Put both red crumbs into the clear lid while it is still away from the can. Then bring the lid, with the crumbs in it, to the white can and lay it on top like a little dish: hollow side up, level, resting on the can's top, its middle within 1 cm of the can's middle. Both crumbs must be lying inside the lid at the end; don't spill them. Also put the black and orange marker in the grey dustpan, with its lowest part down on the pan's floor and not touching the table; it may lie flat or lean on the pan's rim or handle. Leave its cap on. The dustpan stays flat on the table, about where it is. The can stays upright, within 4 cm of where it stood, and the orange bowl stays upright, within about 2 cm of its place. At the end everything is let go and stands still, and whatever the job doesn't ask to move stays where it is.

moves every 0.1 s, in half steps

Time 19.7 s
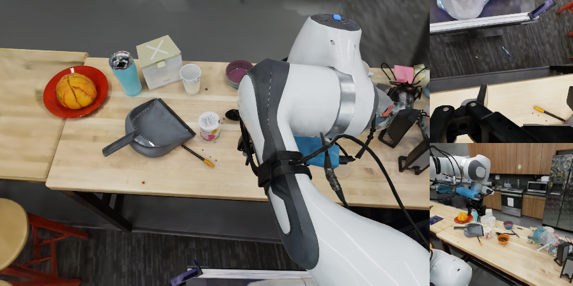C563 R524658312484595473403489520088e540600213

R492514512503484498491
R482528522508470497491
R465554543511456494484
R458574556514448492492
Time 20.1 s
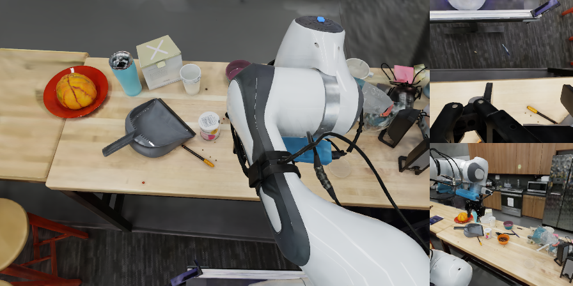C563 R520662316487596474401489507074e540599215

R444600577514446492484
R434616591515444493491
R427628601515444493484
R425632605513444494491
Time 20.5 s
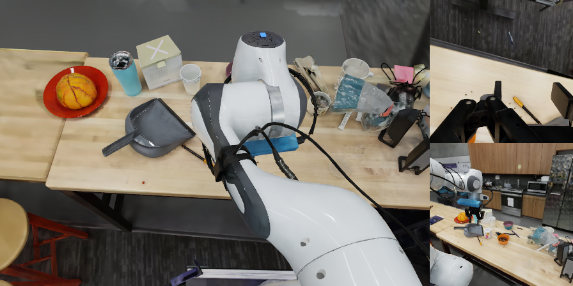C563 R509679328496598480402492480057e540596226

R422632608513444494484
R420632609513444497491
R419630610514444499484
R419628613514444499492
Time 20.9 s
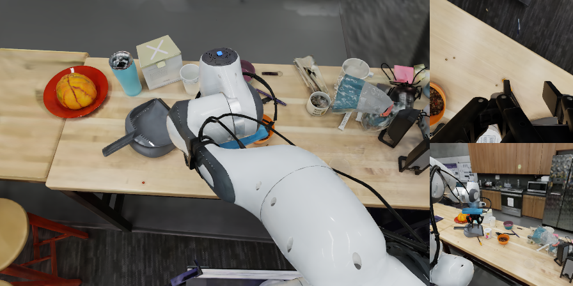C563 R496699342501599487411495455039e536594244

R417628614514444502484
R415630615514444502492
R429632600512444503493
R440636586512444503500
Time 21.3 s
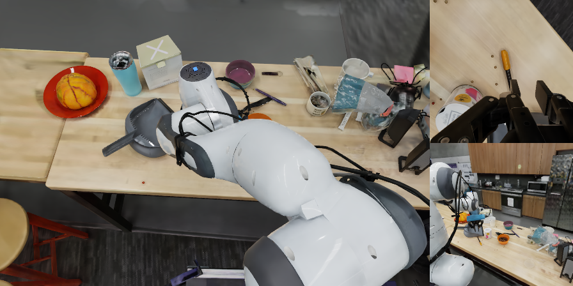C563 R485719355502600495426498433026e531597264

R460620562511450504500
R475602543508458504500
R487574528507472502500
R492554522506482501500
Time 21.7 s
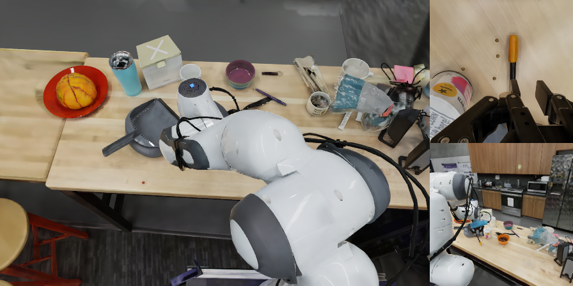C563 R481736360500600498439498421026e528601277

R496528518506490501500
R498510517504494499500
R500498516504494499500
R501494514504494499500
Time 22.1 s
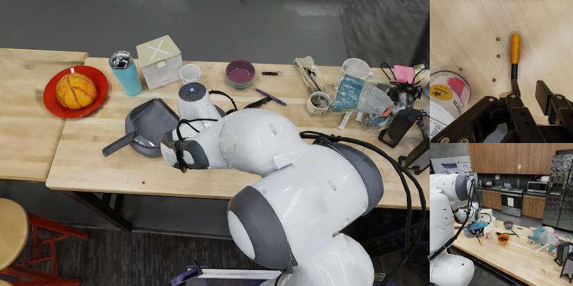C563 R481739360500600498441499420026e527603279

R500494516504496499500
R500494513
R502494512
R501496507
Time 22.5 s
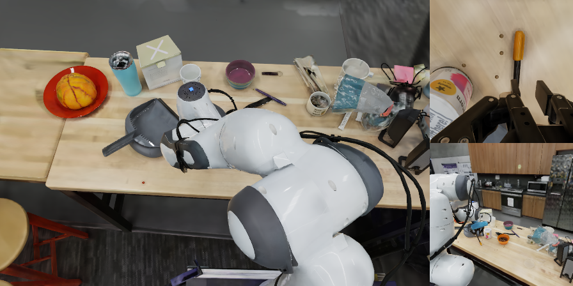C563 R481738362500600500442500419026e527603279

R501498504
hold
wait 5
R494514505
R487526510
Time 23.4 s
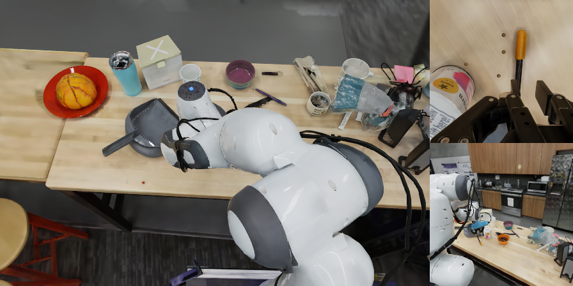C563 R481738362501600500442501418026e527603280

R483546514
R480560516
R483566514
R487566510
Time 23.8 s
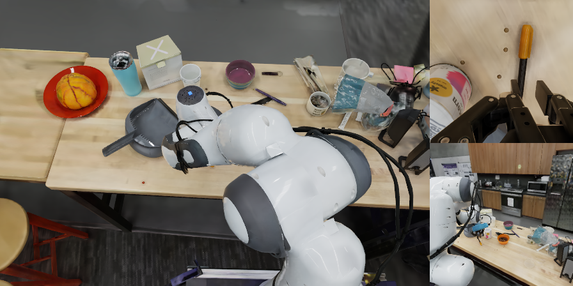C563 R479746364500600500444500417026e526606285

R491556507500506500500
R491546505500506500500
R492532503500506500500
R492524503500508500500
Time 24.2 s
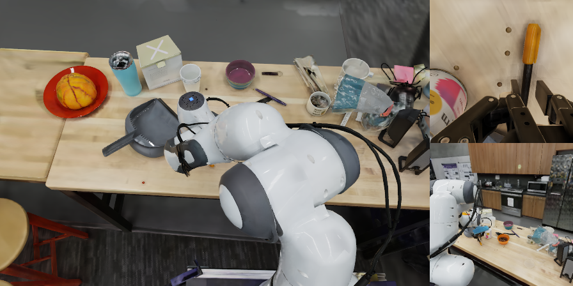C563 R479752364500600500445500417026e524609290

R492516503500508500500
R494512502500508500500
R494508502502506499500
R494508502502506499500
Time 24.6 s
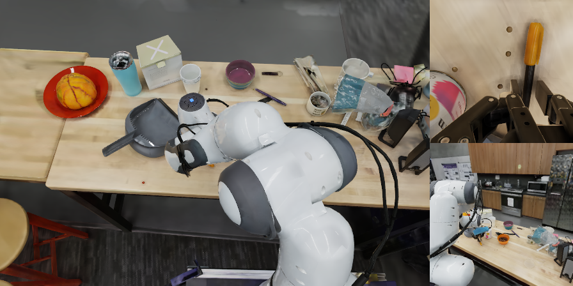C563 R479754364500600500445500417026e524610291

R496506501502506499500
R494504499500508500500
R496502501500508500500
R496502501500508500500
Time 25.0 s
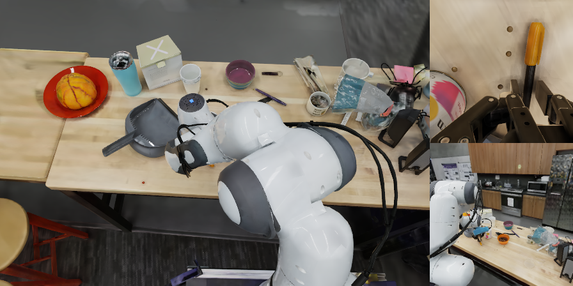C563 R479754364500600500444500417026e524611291

R496502501500508500500
R494502499
R494502499
hold
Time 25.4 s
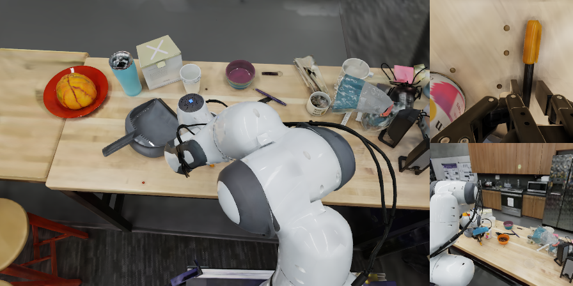C563 R478755364500600500442500419026e524611292

hold
hold
hold
hold
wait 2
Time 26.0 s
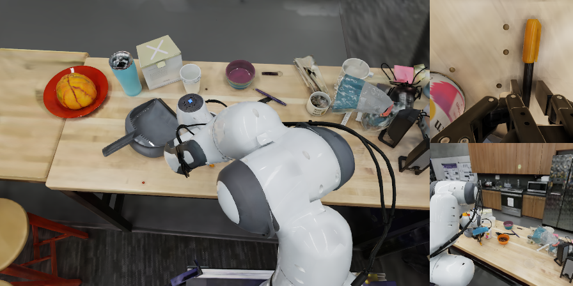C563 R478755364500600500442500419026e523611292

R502500499500498500473
R502500499500498500473
R502500499500500500476
R502500499500500500487
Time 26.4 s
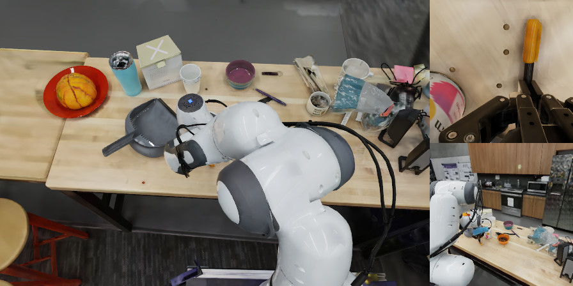C563 R478755364500600500442500419009e523611292

R502500499500500500491
R502500499500500500491
R502500499500500500491
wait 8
R505480493
R508462488
R512428483
R514396476
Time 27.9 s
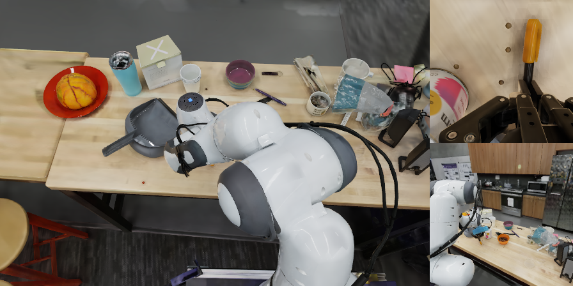C563 R478752365500600501442501419009e524609289

R499360480
R482336486
R443364522494502499491
R412400557496506501491
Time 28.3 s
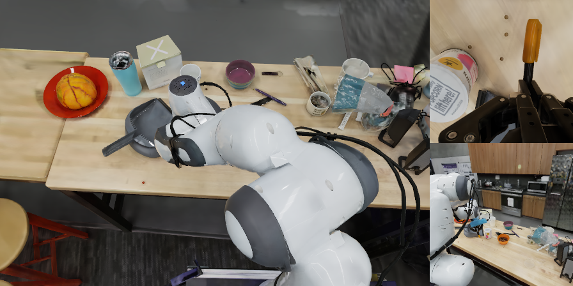C563 R475732367501600503441503419009e526604281

R387450589494510502491
R371490607491514502491
R363518624490516500491
R361530633492518499491
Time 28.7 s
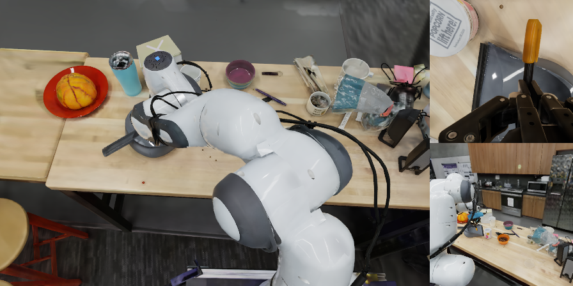C563 R458726380499600503437502423009e520610289

R380564623492518499491
R401590607493518498491
R436604574493518498491
R460604547495518497491
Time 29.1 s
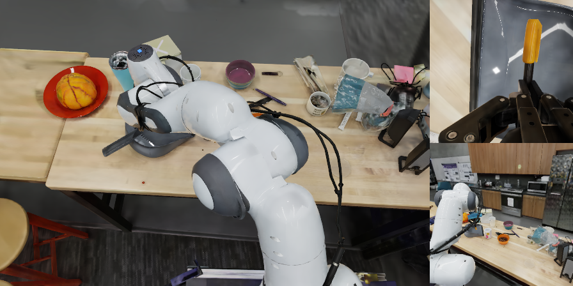C563 R445738393499600502431501428009e512626303

R480582526495514497491
R486558518496508498491
R490536516
R491524515
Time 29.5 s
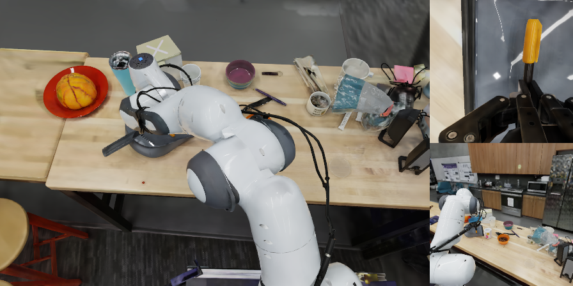C563 R444749395500600499428500430009e509634307

R492516512
R490514510
R492508509
R492504509
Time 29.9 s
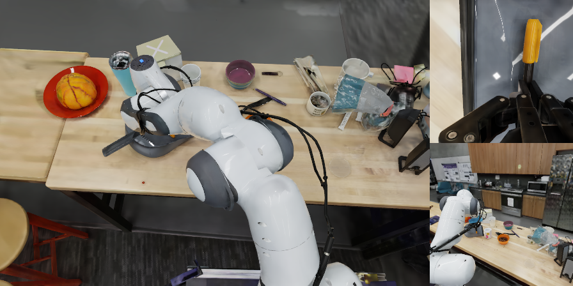C563 R444751395500600499428499430009e508635308

R492500509
R492498509
R493498508
R493500508
R494500505
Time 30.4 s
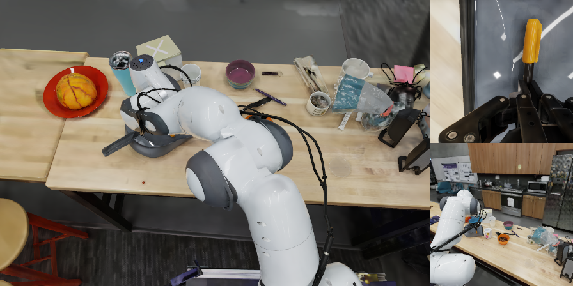C563 R443751396500600500428500431009e508636308

R497502502
hold
hold
hold
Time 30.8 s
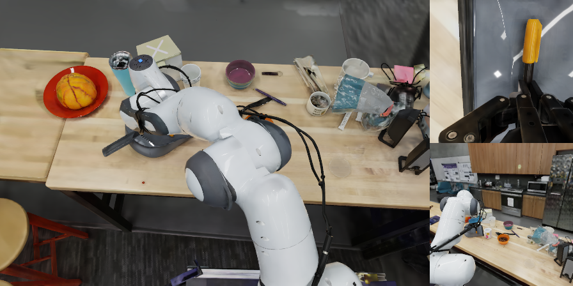C563 R443752396500600500428500431009e508637309

R503498498
R503496498
R502498496
R502498496
hold
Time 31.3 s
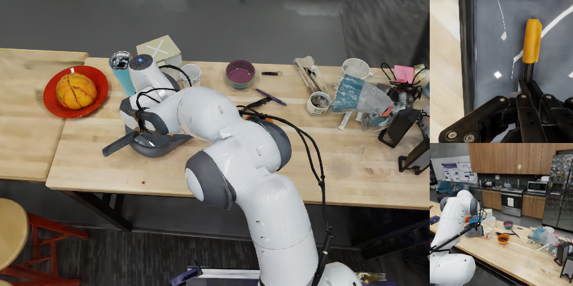C563 R443751396500600500427500431009e508637309

hold
hold
hold
R502498499500500500518
R502496499500500500518
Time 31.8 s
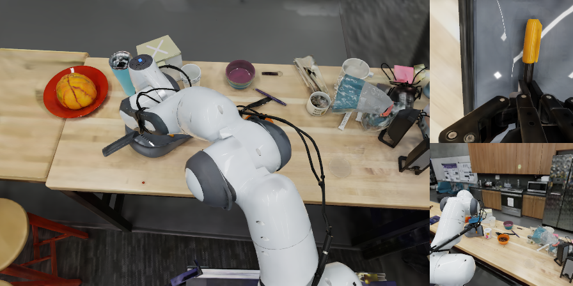C563 R443752396500600500428500431013e508637309

R502496499500500500518
R502496499500500500508
hold
hold
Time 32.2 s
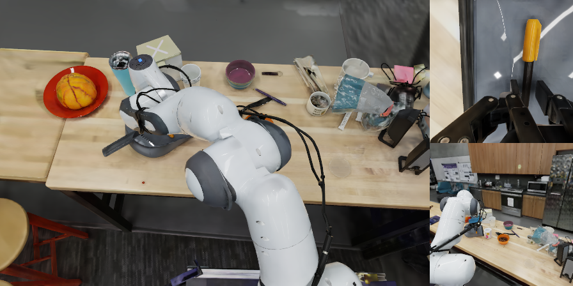C563 R443751396500600500428500431027e508637309

hold
hold
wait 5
R500482497
R500462497
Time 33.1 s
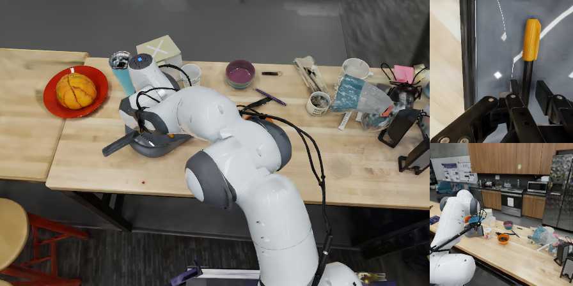C563 R443750396500600500428500431027e508636308

R499428496
R499402493
R491384459
R483376424
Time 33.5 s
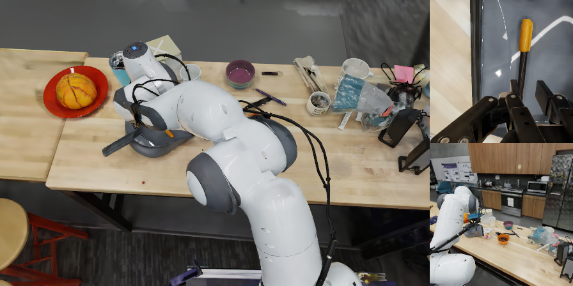C563 R443737396501600501428501431027e509630304

R475410372
R474446335
R474480309
R474498303
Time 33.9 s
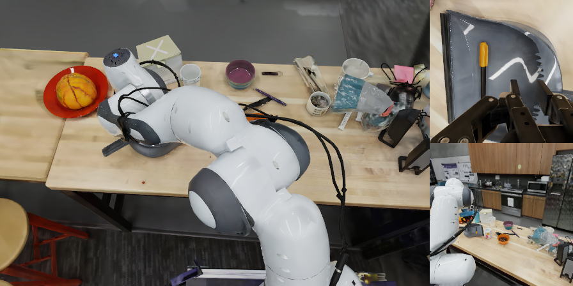C563 R437727375503600499428502430027e511617293

R475506308501502504500
R478506311502504506500
R480524332501504507500
R483542353502504509500
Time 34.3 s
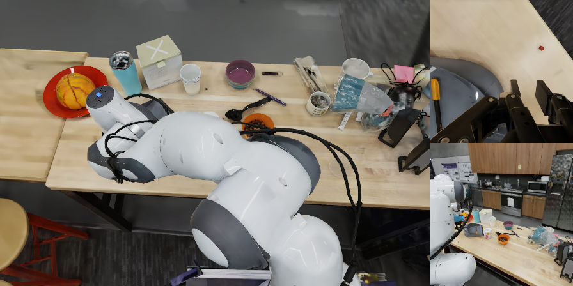C563 R433729348504600499428502430027e512609282

R490560401502504509500
R495572443502504509500
R497566477501502507500
R494558499501502507500
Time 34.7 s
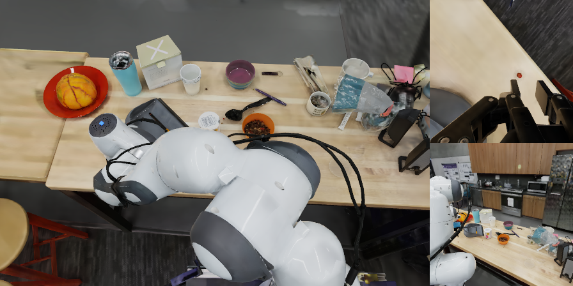C563 R433738337503600499428501431027e512607279

R489542509502502506500
R486528511502502506500
R483516511505500506500
R483510511505500506500
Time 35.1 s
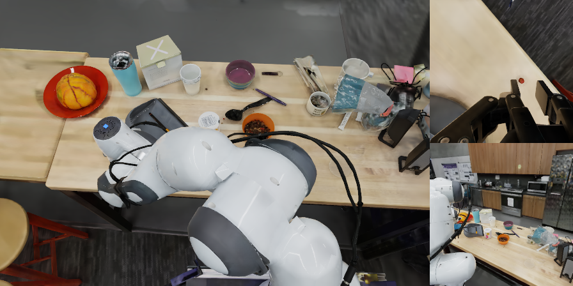C563 R434741337503600499428501431027e511609281

R483508511504500505500
R483508508502500506500
R488510507
R491508505
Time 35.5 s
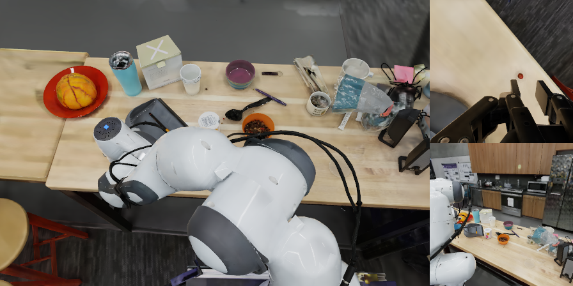C563 R432742338501600500428500431027e510609281

R495506504
hold
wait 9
R500514500
R497530502
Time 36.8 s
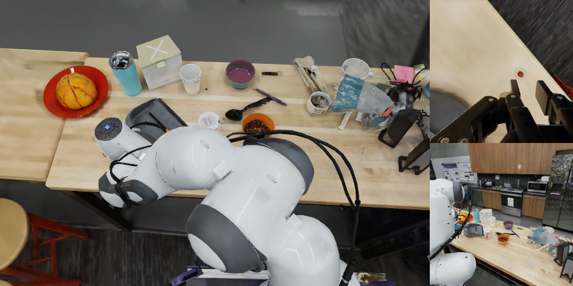C563 R432743338500600500427500431027e510610282

R497546502
R495556504
R494556505
R494548505
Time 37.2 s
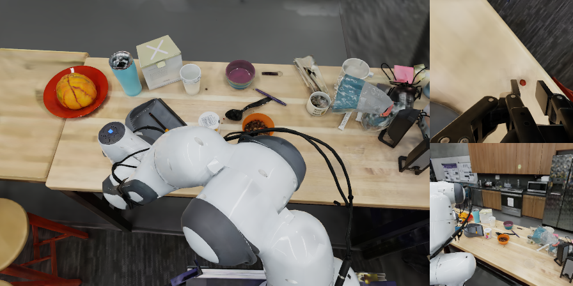C563 R432749338500600499428499431027e508612285

R494536505
R494526505
R494518505
R494514505
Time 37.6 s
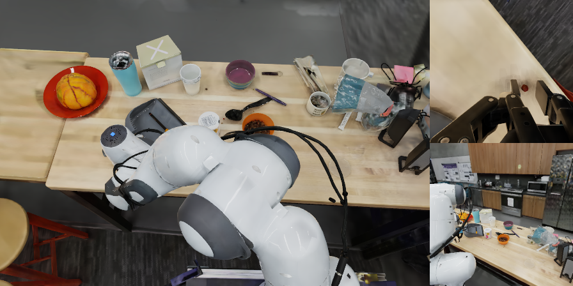C563 R432753338500600499428499430027e506614287

R495512504
R495512504
R495510504
R495510504
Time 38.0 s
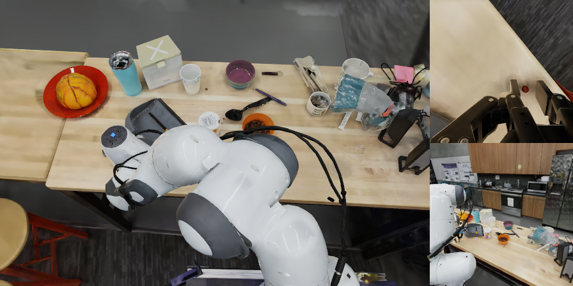C563 R432754338500600499428499430027e506615287

R495510504
R498508504
R498508504
R497508502
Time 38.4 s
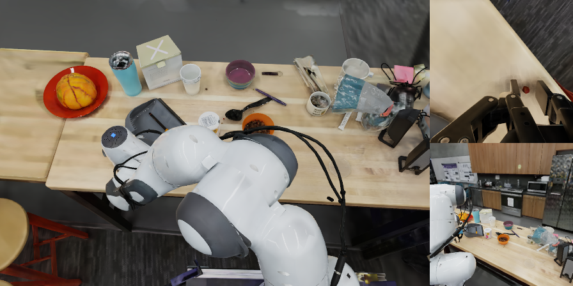C563 R432755338500600499428499430027e506615287

R497508502
R497508502
R497506502
R498504501
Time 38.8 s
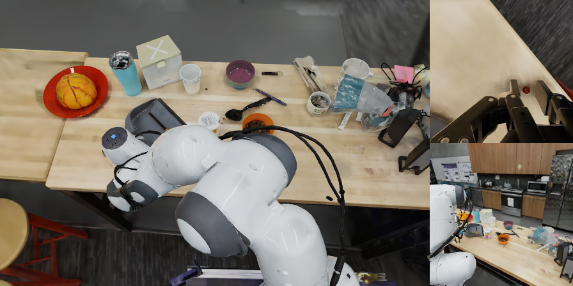C563 R432755338500600500428500431027e506615288

hold
hold
hold
R500500500500500500473
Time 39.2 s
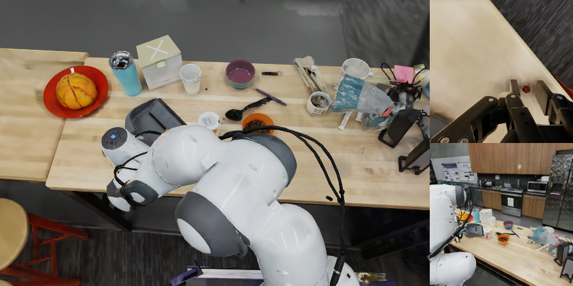C563 R431755339500600500428500431025e506615288

R500500500500500500473
R500500500500500500476
R500500497500500500486
R500500497500500500493
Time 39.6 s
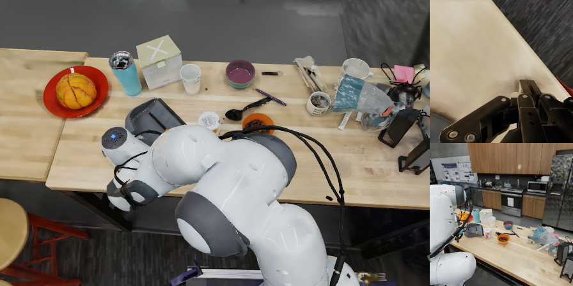C563 R431755339500600500428500431007e506615287

R500500497500500500493
R500484497500500500493
R502466499
R516440500
R531414501
R587414503
R642424499
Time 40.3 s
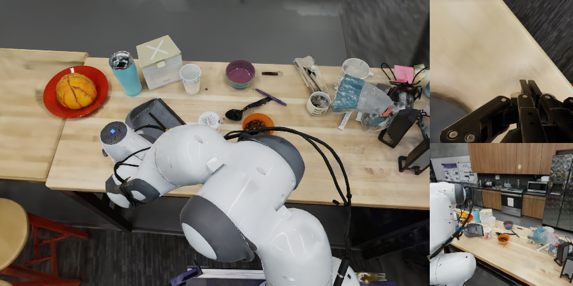C563 R434748342499600502427501432007e509612285

R690446498
R714462494496498498493
R716472492497502500493
R712476490498508501493
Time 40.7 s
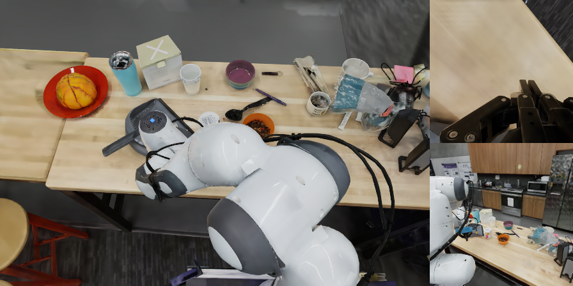C563 R462746345501600500425501434007e520604279

R706478490500520503493
R703478492500528503493
R700478492501534504493
R699478493501536504493
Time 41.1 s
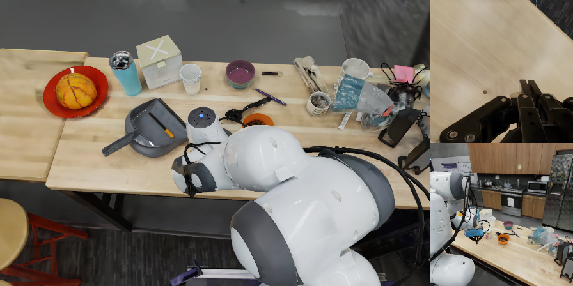C563 R492745347502600499415501447007e529600273

R696478496501536504493
R694478497502536503493
R691480497502538503493
R688482496504538505493
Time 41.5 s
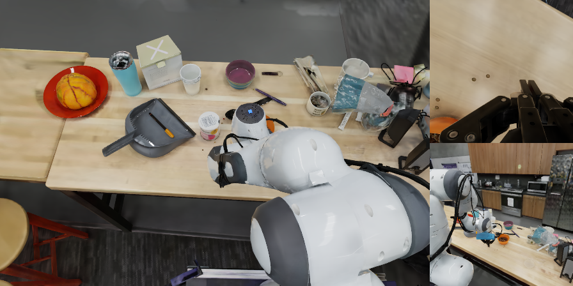C563 R522745350502600499406502466007e536598270

R685484499502538506493
R684484500502538506493
R683486503501538504493
R681486507502538503493
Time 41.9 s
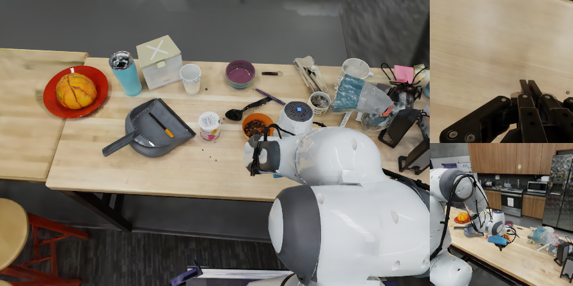C563 R551744351502600499401502488007e542598269

R680486511501538504493
R679492517501538504493
R680496518499536506493
R680500518498536507493
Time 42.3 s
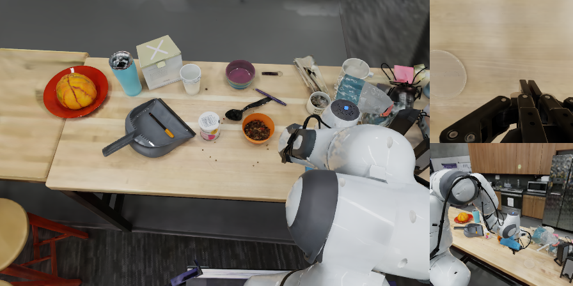C563 R580742353503600502400503509007e548599272

R665506518498536507493
R647510519498538507493
R606526515496538508493
R574538513496538508493
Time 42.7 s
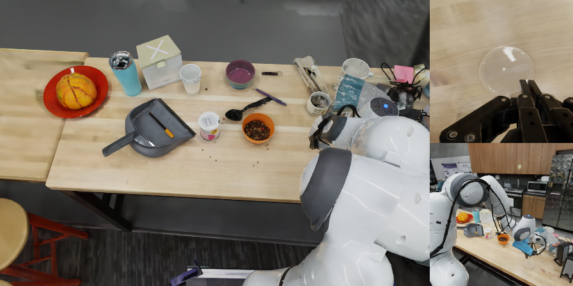C563 R602744354503600501404503529007e553602279

R537544511496540508493
R516546510498542507493
R502538509499534506493
R499530508502524506493
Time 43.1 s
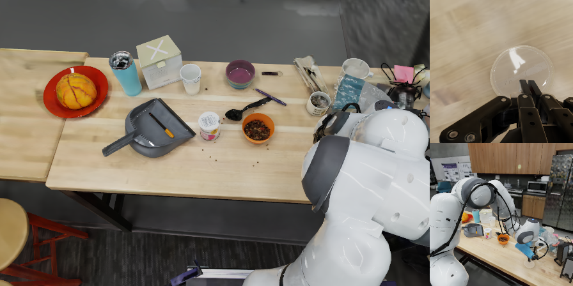C563 R606751354502600499411502546007e555606286

R497520510504514505493
R496514508504508505493
R496506508504506505493
R495502509504504505493
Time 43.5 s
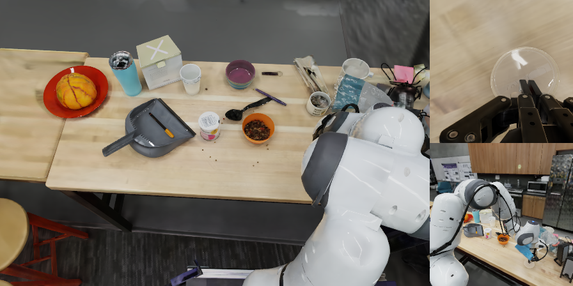C563 R606753354502600499413502549007e556608288

R495498509504504505493
R493496508504504505493
R493496508504504505493
R493498508504504505493
R494498505
